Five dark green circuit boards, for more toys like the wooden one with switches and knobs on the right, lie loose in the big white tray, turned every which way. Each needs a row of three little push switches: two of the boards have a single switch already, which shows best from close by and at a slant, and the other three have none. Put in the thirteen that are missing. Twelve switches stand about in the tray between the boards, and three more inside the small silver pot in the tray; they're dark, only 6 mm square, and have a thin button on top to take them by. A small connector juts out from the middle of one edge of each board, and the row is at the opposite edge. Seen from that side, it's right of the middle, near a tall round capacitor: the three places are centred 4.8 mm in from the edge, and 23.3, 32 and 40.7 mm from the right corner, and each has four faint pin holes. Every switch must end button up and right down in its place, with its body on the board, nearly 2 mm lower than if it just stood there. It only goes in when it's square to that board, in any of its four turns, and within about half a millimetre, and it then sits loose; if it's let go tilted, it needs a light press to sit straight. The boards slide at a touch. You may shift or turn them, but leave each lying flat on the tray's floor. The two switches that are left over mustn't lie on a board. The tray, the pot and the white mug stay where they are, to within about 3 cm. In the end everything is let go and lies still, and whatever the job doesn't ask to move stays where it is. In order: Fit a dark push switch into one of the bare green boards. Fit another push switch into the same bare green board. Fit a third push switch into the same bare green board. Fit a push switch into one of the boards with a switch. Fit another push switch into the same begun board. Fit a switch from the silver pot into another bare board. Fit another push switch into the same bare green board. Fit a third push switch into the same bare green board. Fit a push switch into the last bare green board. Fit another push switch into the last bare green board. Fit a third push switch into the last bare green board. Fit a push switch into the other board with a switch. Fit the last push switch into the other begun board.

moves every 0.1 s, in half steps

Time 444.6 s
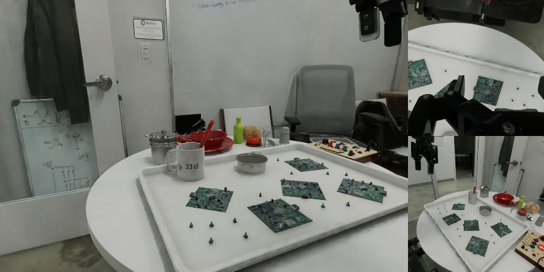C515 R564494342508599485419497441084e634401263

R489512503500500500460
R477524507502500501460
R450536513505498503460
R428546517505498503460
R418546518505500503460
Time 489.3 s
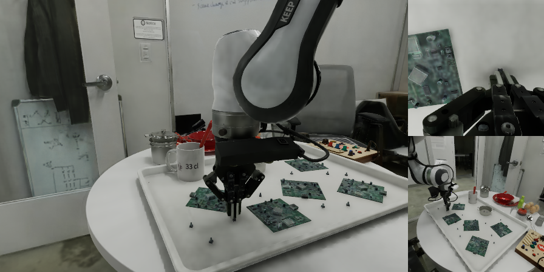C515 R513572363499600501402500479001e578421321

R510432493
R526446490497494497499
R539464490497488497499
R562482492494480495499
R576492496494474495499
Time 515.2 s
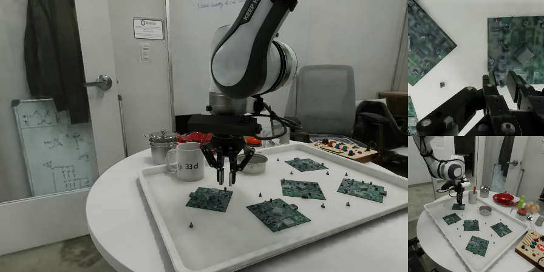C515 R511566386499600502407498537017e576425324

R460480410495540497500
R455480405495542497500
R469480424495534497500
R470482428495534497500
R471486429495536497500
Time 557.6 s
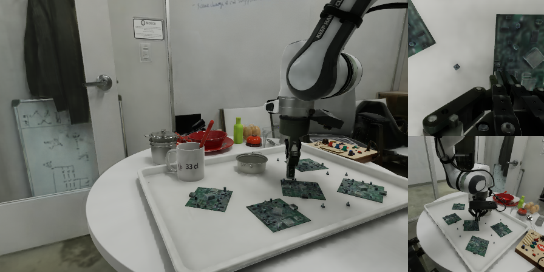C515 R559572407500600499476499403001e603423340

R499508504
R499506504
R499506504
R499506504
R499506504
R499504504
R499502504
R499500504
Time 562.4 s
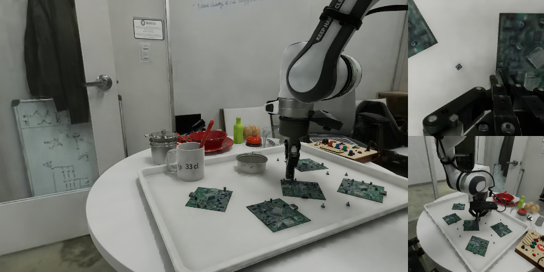C515 R559572407500600500475500403001e603424341

hold
hold
R501502498
R501504498
R501506498
R501506498
R501508498
R502508499
R502508499
R501508498
R502508499
R502508499
R502508499
R502508499
R500506500
R501504502
R501504502
R501504502
R501504502
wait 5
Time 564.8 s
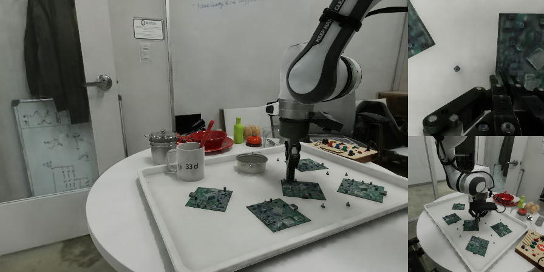C515 R559573407500600500475500403001e603424341

hold
hold
R501480498500500500516
R504458493500500500516
R505444490500500500514
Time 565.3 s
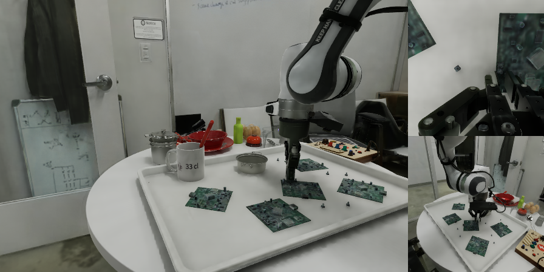C515 R559573407500600500475500403015e603424341

R507430488500500500505
R508434472500502500500
R512444455498504499500
R516456420496510499500
R519464396496518499500
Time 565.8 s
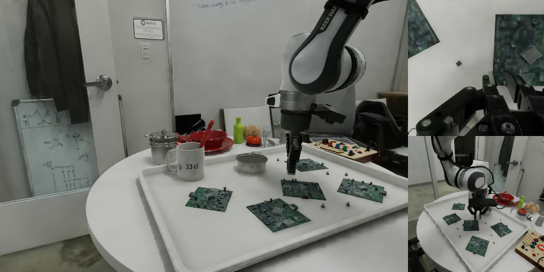C515 R559568405500600501474501403017e604420337

R516468401496518499500
R515468395498518501500
R513470392501520502500
R513472396501518502500
R516476395502518501500
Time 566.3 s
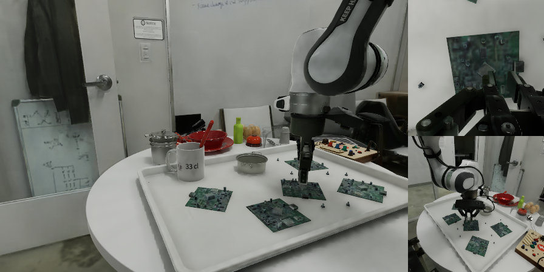C515 R561568390501600499465499406017e604415331

R517476403502518501500
R517478411502516501500
R517476432502512501500
R515476445502510501500
R515478454502510501500
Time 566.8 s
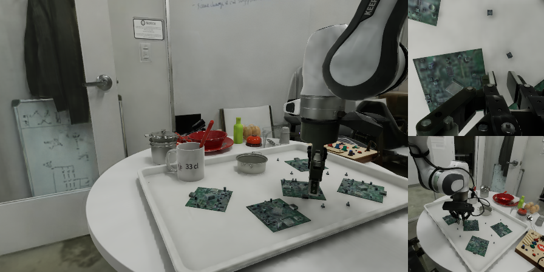C515 R562569378500600499459499409017e604412326

R512478463502508499500
R510486472502506499500
R508490479
R507494483
R506500486
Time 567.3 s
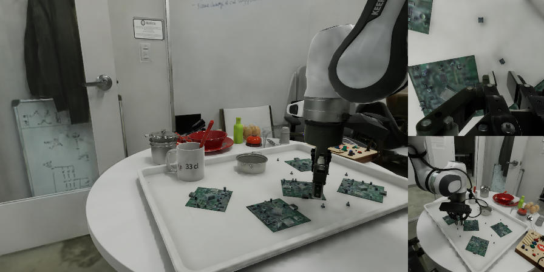C515 R563569376500600499458499409017e603412326

R505504488
R505510488
R503508489
R503504489
R502498491
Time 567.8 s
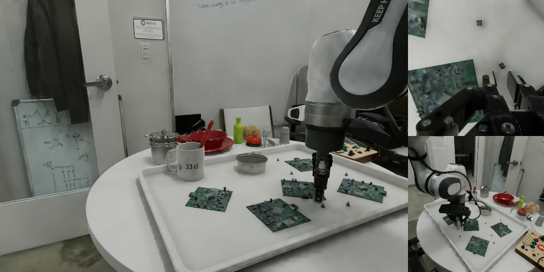C515 R563572375500600499457499410017e602413327

R502494493
R502492493
R502492493
R502492493
R504492493
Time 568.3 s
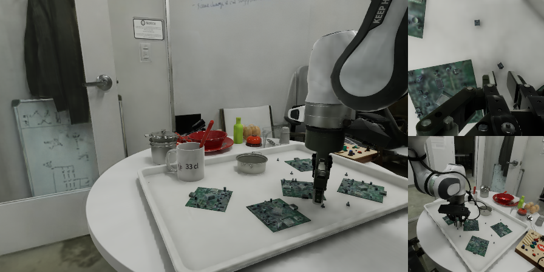C515 R563572374500600500457500410017e602413327

R505490496
R504490499
R502492499
R502494499
hold
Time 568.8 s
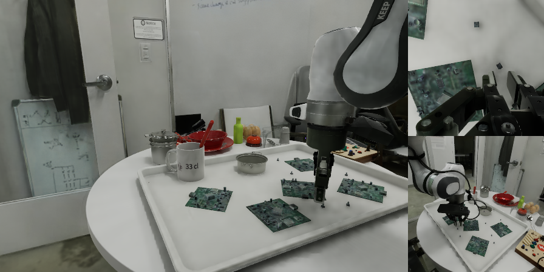C515 R564570374500600500457500410017e602412326

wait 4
R500508500
R499514502
R502518499
R503522495
R501524496
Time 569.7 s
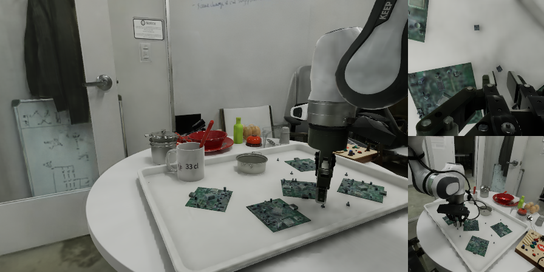C515 R564571374501600500457500410017e602412325

R499522496
R496518501
R495516504
R493514504
R493514504
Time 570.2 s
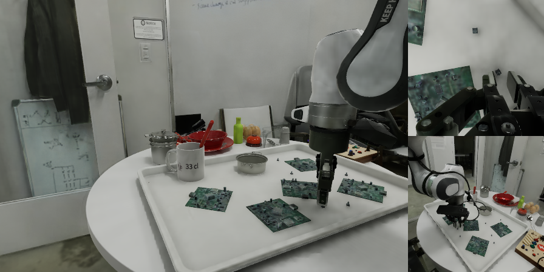C515 R565572373501600500457500410017e602412326

R495514504
R495510504
R497506505
R495502506
R497498505
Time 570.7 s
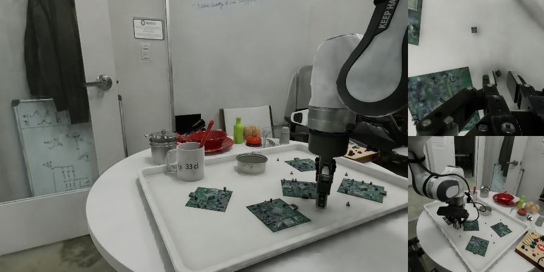C515 R564574373500600500457500410017e601413327

R499498502
hold
hold
hold
R502498499500500500483
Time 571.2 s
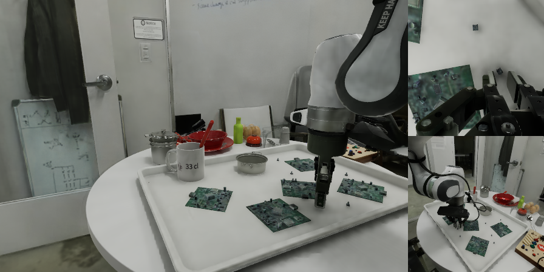C515 R564573374500600500457500410016e601413327

R502498499500500500483
R502498499500500500486
hold
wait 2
R503478497
R504456493
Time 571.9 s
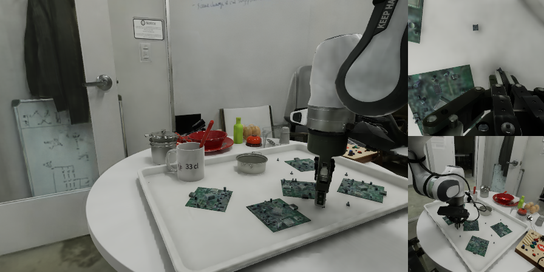C515 R564573374500600500457500410002e602413327

R506442492
R509432487
R510442497498506499499
R507456508498510499499
R500472535496516499499
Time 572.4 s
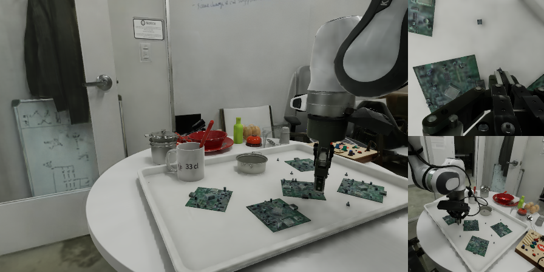C515 R564566376500600502454502411002e604409322

R493482559496524499499
R488488570496526499499
R481496583496528499499
R478506588494528500499
R476512593494528500499
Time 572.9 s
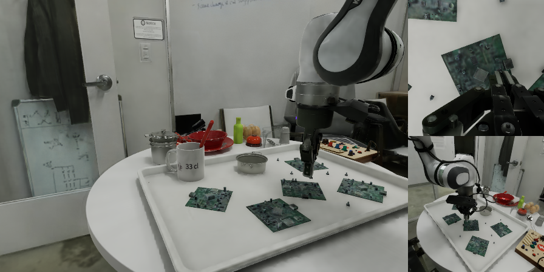C515 R562562390500600503441502419002e604411325

R474518593494528502499
R474522587494526502499
R475522576494522500499
R479520554494518500499
R480518546494512500499
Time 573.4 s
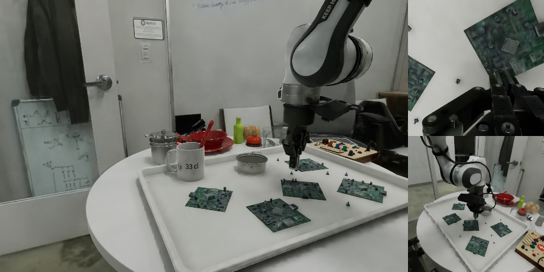C515 R559564404500600503431502428002e602417332

R482516537494510500498
R485512525494506500499
R488516514494506500498
R490522503494504502499
R491526498494504502499
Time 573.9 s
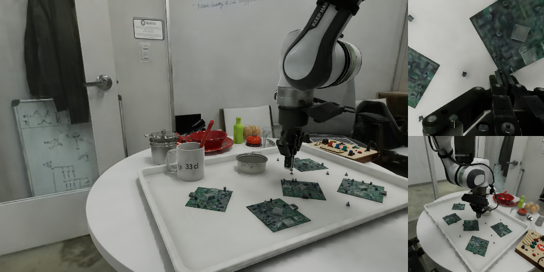C515 R558566408501600502429502430002e600420336

R493526496
R492526500
R492526500
R490522503
R490516503
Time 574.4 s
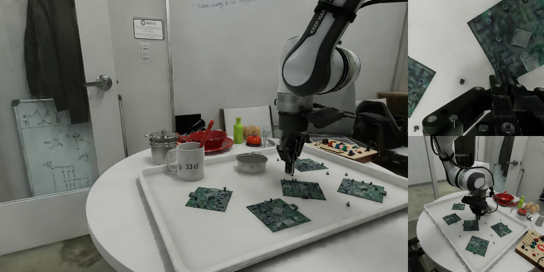C515 R559569408501600500429501430002e600422337

R489512505
R489508505
R489506505
R489506503
R490506503
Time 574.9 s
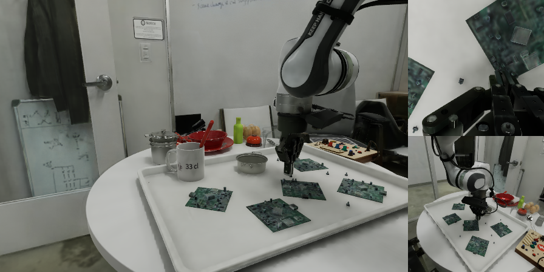C515 R558570408500600500428500431002e599422338

R494504502
hold
hold
hold
hold
hold
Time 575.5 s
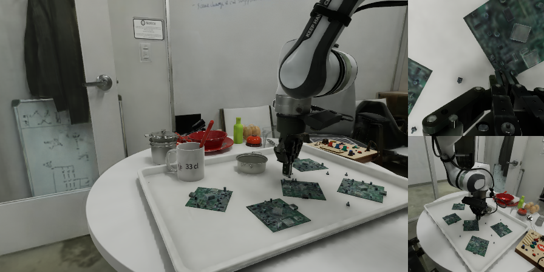C515 R557571408500600500428500431002e599423338

R502500499
R502502499
hold
R502504499
R500506500
R500508500
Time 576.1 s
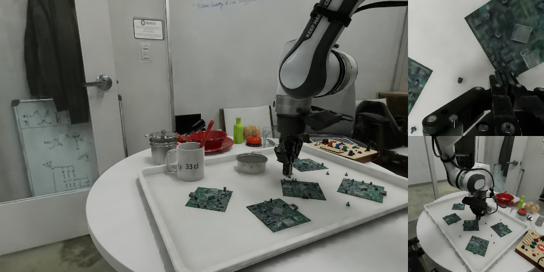C515 R557571408500600500428500431002e599423338

R500508500
R500508500
R501508502
R501506502
R501506502
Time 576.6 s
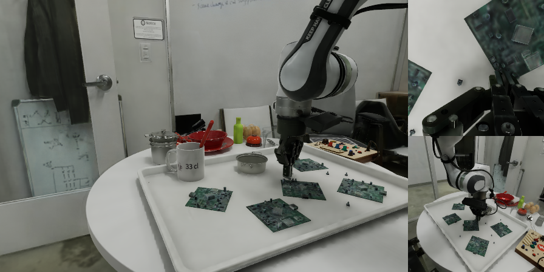C515 R557572408500600500428500431002e599424339

R501506502
R498506501
R498504501
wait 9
R500500500
R500502500
hold
R500504500
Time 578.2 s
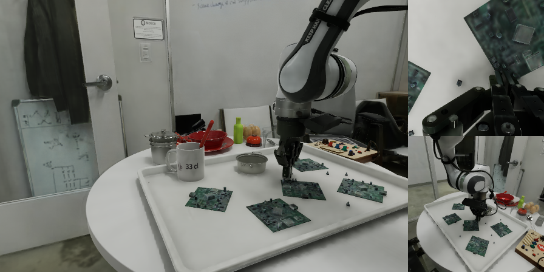C515 R557573408500600500428500431002e598424339

R500504500
R500504500
hold
hold
hold
hold
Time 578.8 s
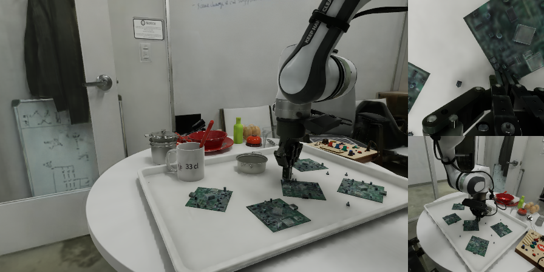C515 R557573408500600500428500431002e598424340

R503480495500500500514
R505458490500500500511
R507444489499500498509
R510432484
R520440490498496499500
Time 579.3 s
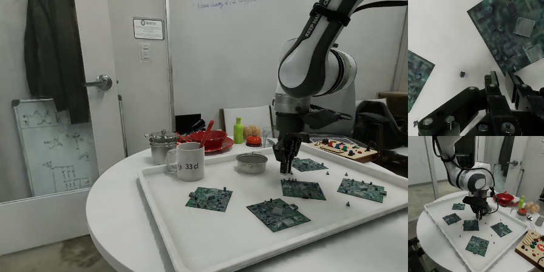C515 R557569410499600502428501430013e599423338

R530454495497494497500
R545468518495490497500
R556476540495486497500
R557480550495486497500
R547482567495484497500
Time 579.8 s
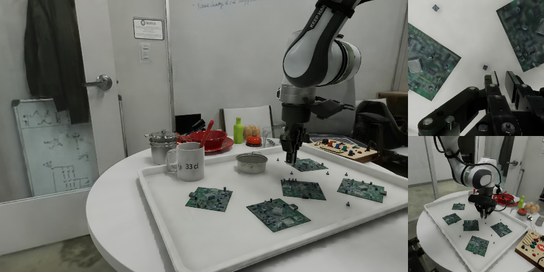C515 R563564417499600503432502426013e602422338

R536490577493484498500
R525496578493484498500
R511504584494484500500
R500508590494484500500
R492508586494484500500
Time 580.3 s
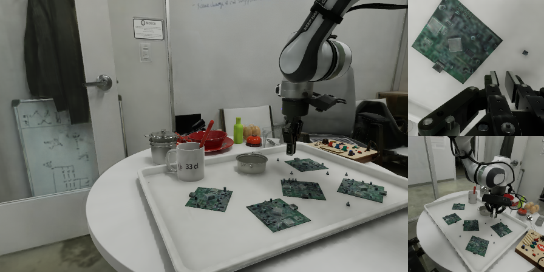C515 R567563432500600502439502421013e604427344

R482510587494484500500
R477512582494486500500
R476514574496486499500
R482512558496490499500
R485512546495492497500
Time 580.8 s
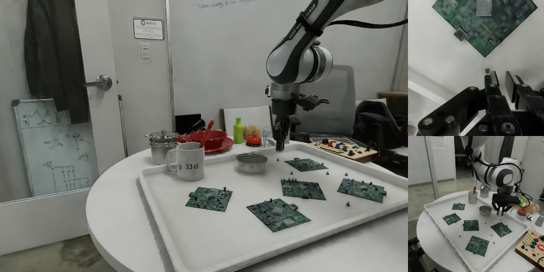C515 R563565445499600502445501417013e602437351

R489510539495494497500
R490506530495496497500
R495510518495496497500
R500514508495496497500
R503516503495496497500
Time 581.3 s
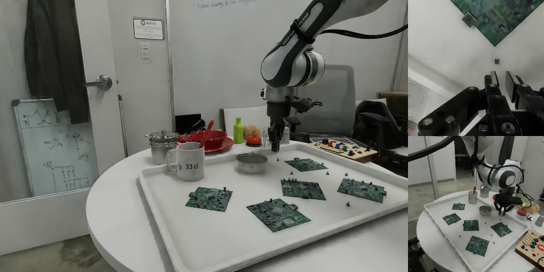C515 R561567450499600502446501416013e601443354

R504518501
R504516501
R504516501
R504510501
R504504501
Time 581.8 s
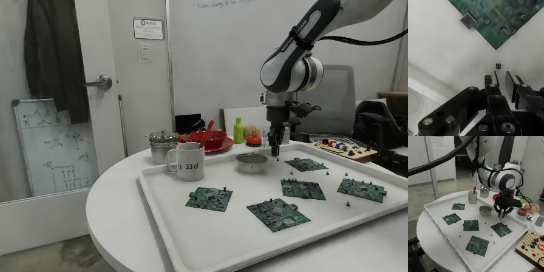C515 R561571450499600500446500416013e601445355

R504500501
R504496501
R504496499
R503496497
R503498497
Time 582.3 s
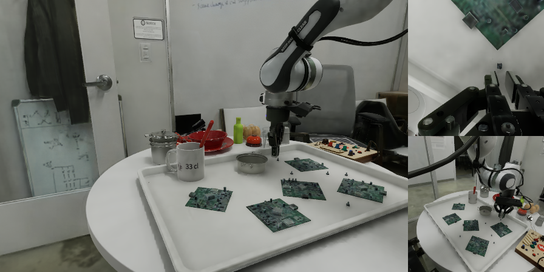C515 R561571450500600500447500415013e601446355

hold
hold
hold
hold
hold
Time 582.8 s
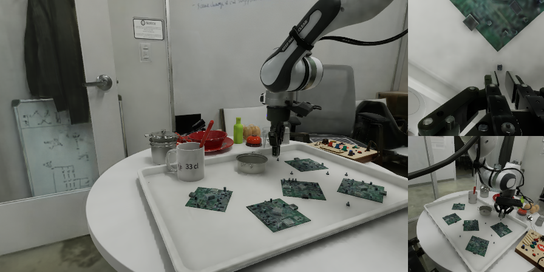C515 R561571450500600499447500415013e602446355

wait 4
R501504502
R501510502
R502514499
R501516498
R501514498
R500508500
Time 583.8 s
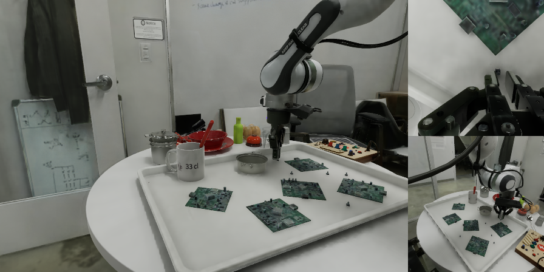C515 R562573449500600498447499415013e601447356

R501504502
R499500504
R499500504
R499500504
R499500504
R499500504
R499500504
hold
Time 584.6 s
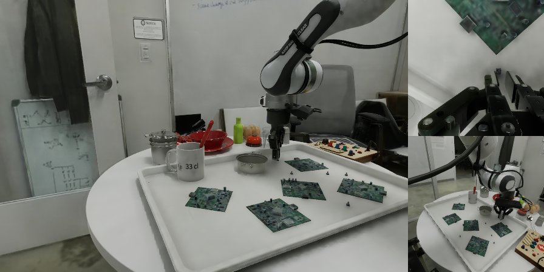C515 R561573449500600499447499415013e601447356

hold
hold
R503502497
R503502497
hold
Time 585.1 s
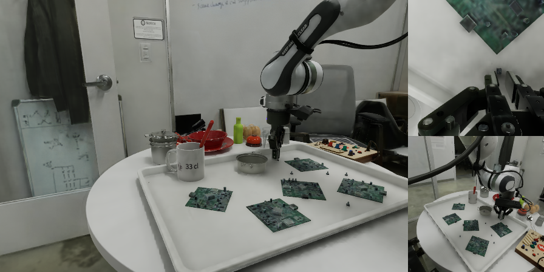C515 R561574449500600500447500415013e601447356

R502500501
R502500501
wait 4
R499500502500500500487
R499500502500500500487
R499500502500500500490
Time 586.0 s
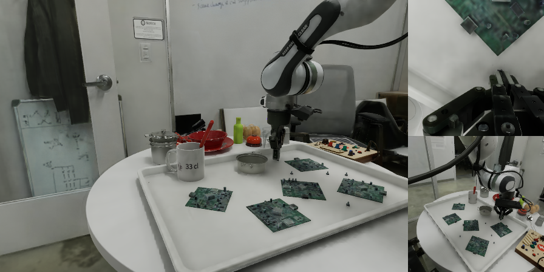C515 R562574449500600500447500415001e601447356

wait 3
R501478496
R503458491
R505442488
R506434484
R513446473498494499499
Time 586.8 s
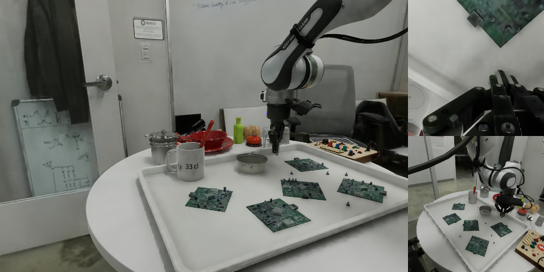C515 R561568451499600502447502415001e602444355

R520462463496488499499
R539478449493470498499
R555486440493458498499
R567488432496448499499
R572486428496444501499
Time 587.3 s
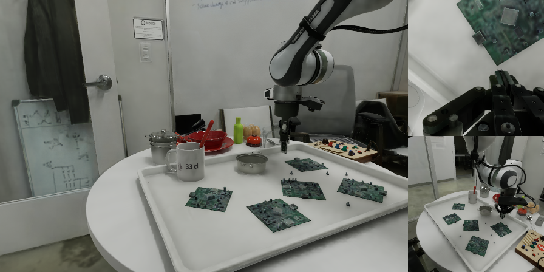C515 R568567446501600500466501406001e606438353

R574486426499442502499
R573486424499442502499
R573488422499442502499
R568490421498442501499
R548488438500458500499
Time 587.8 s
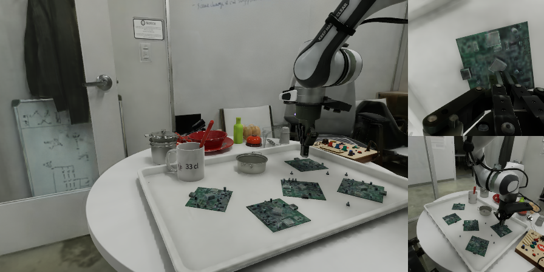C515 R582568437501600500500500400001e615431350

R541488442501462502499
R534490448501464502499
R532490453501468502499
R527490458501476502499
R523488464501484502499
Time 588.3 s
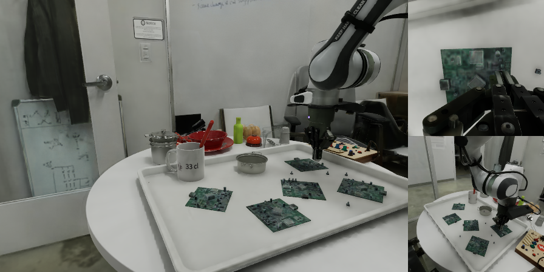C515 R589569431501600500518500402001e619428348

R514494471501490502499
R506500477501494502499
R501504481
R500508485
R498510488
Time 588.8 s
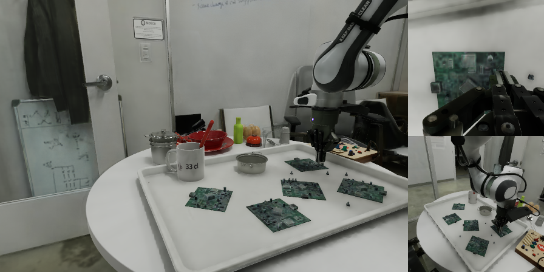C515 R590570429500600500521500402001e620427347

R499514490
R500514492
R500512494
R501508496
R501504496
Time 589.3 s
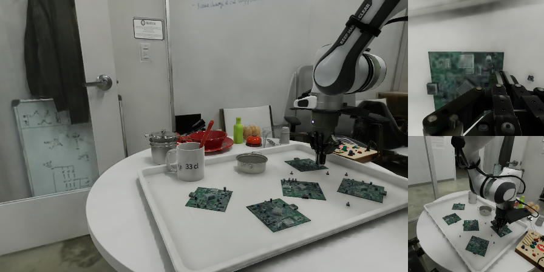C515 R590572428500600500521500402001e620428348

R501502496
R501502496
R501502496
hold
hold
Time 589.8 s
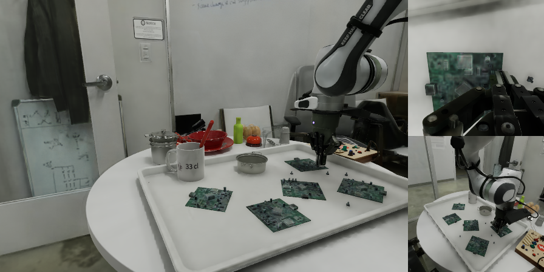C515 R590572428500600500522500402001e620428348

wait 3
R498500501
hold
R499502502
R499504502
R499506502
R499506502
R499506502
R499506502
R499506502
R499506502
R499504502
R499502504
R501500504
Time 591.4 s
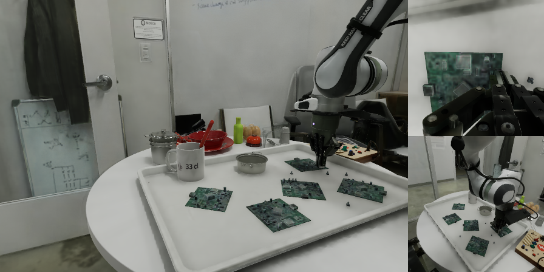C515 R590573428500600500522500402001e620429348

R501500504
R501500504
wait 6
R500502500
hold
R500504500
hold
hold
hold
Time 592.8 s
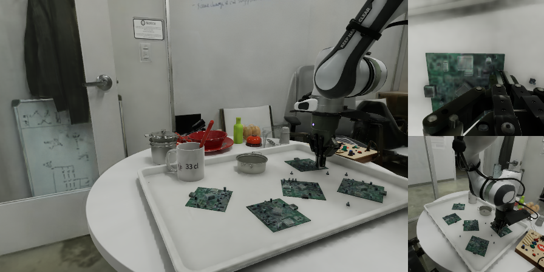C515 R590574428500600500522500402001e620429349

hold
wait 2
R501480496499500498516
R503460491499500498516
R502444487499500498514
R503432482499500498505
